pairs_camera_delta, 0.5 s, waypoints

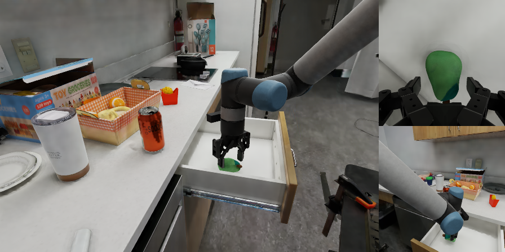R 141 118 735, 4 93 36, 87 -21 45, 72. Camera 359, -4 -88 -47

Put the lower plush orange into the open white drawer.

position x=-15 y=-173 z=-90 rotation rx=+8.8 ry=-29.3 rz=-6.5 grip=+1
